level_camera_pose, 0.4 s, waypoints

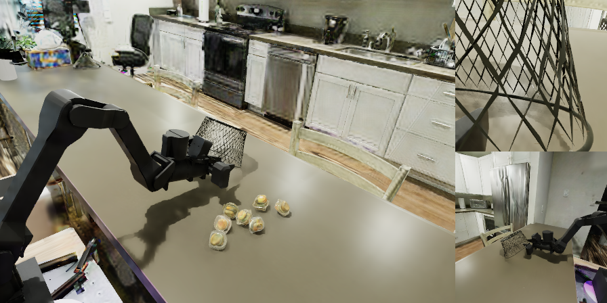R 14 456 734, 77 21 61, 63 -11 -77, 56. Camera 517, 2 49 87, 100 -5 0
R503614434577521561563489423056

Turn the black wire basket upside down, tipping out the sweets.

R497624432571543556562500422060
